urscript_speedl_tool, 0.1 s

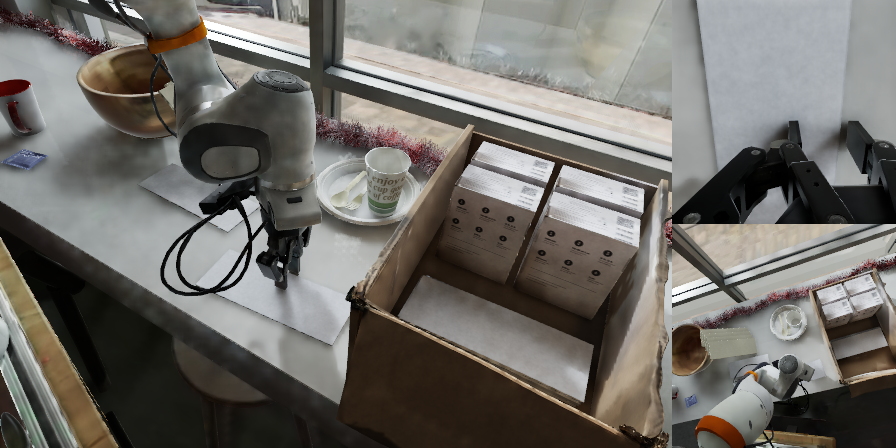R -69 589 514, -3 100 -5, 44 6 90, 40. Camera 603, 2 68 74, 100 -2 0

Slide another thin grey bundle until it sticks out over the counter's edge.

speedl(in_tool([0.000, -0.050, 0.004, 0.00, 0.00, 0.00]), a=5)
rq_move(140)
